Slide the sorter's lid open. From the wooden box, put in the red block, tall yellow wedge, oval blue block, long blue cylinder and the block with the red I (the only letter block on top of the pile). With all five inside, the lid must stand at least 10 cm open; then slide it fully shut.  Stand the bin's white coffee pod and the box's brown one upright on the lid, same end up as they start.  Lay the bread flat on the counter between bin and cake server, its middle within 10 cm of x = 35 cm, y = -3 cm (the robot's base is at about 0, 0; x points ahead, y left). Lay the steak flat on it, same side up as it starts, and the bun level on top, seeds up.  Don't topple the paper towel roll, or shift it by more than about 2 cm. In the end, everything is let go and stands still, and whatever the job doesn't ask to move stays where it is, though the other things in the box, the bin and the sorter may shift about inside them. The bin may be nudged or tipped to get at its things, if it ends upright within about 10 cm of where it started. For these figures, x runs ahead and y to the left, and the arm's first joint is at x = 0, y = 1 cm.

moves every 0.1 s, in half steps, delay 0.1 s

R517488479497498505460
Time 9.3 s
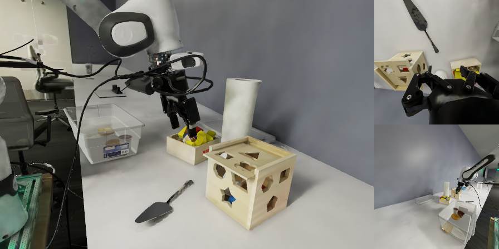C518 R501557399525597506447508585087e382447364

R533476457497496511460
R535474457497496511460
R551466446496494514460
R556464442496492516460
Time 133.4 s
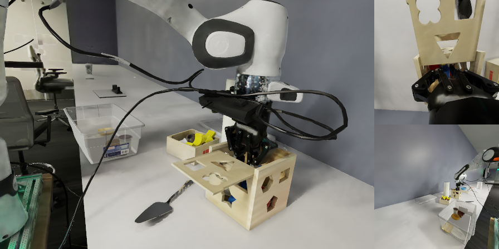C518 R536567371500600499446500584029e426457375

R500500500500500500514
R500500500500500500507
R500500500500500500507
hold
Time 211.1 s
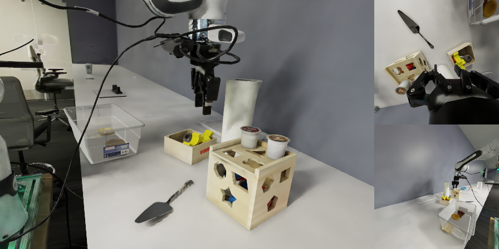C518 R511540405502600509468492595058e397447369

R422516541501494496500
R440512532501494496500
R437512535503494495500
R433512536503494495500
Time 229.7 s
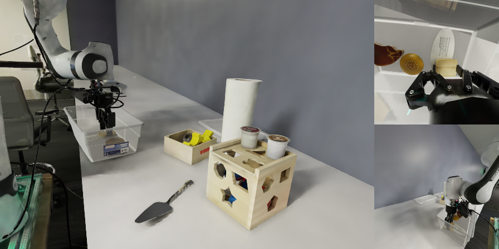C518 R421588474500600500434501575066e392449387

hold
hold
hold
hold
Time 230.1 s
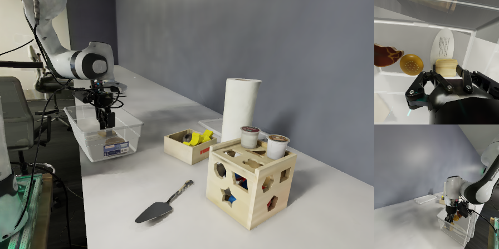C518 R421588474500600499435500576066e392449387

hold
hold
hold
hold
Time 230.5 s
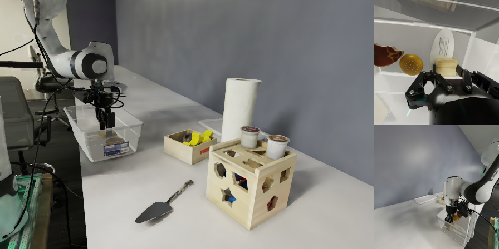C518 R421588474499600500434500575066e392449387

R502480499
R502460499
R501436496
R502414493
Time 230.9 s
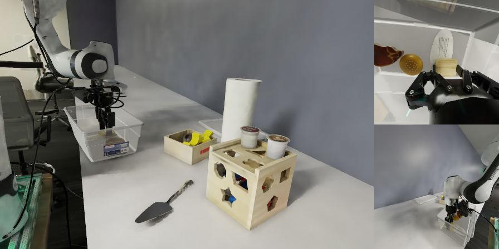C518 R420587474498600500434499575066e391448386

R499382484
R495358474
R495344462
R497338453
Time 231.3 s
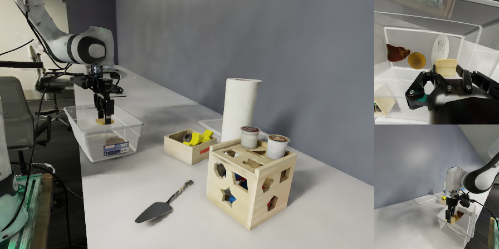C518 R420573473498600499434499575066e383447378

R509370443
R520402438
R537444427501504496490
R550474419
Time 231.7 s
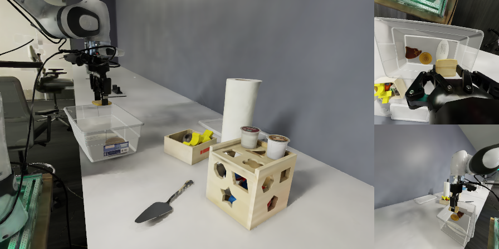C518 R421554467499600499434500575066e372448365

R558494411
R549500424
R552500421499504496490
R557498417499504496490
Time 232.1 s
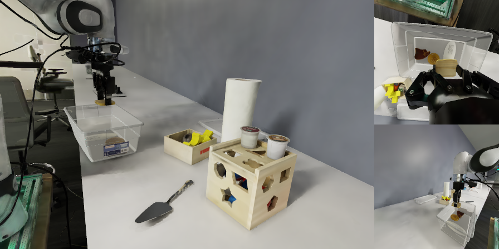C518 R427552457498600500435499576066e369449360

R565498408498504494490
R556496419498504494490
R557496417498504492490
R557496415498504492490
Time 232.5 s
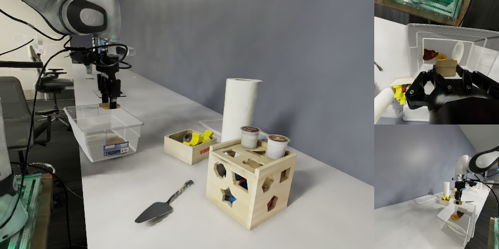C518 R435553448497600501436498577066e367450357

R565498406496504493490
R554498420496504495490
R555498417496502495490
R557498415496502495490
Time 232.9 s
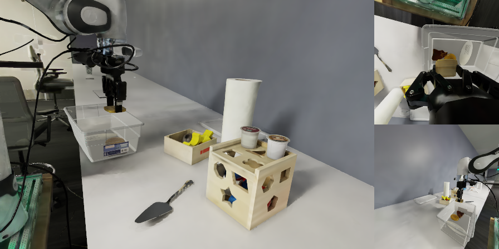C518 R441553439497600501437498578066e365451355

R563498407496504495490
R550498421496504495490
R552500419496504495490
R553500416496502495490
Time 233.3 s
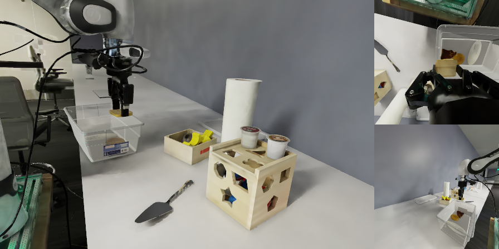C518 R450553429497600501438498579066e364451354

R559502408496502495490
R549500424496502495490
R551508423496504495490
R553516422496504495490
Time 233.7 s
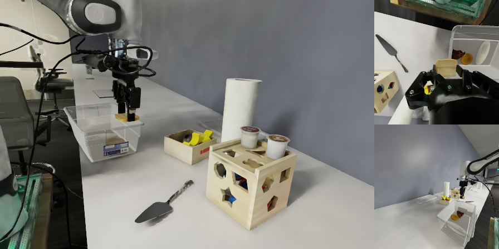C518 R457554419497600501439498579066e364451354

R561526414496504495490
R554526428498502494490
R552542435498502494490
R551558439496504493490
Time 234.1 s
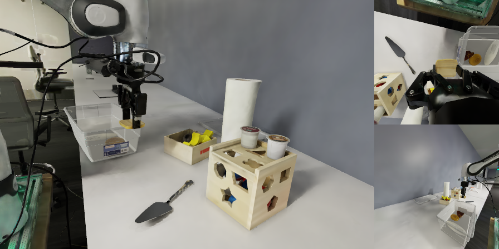C518 R463556409497600501440497580066e365451355

R542552450496502493490
R534568459494502495490
R528578467496502495490
R527592469496502495490
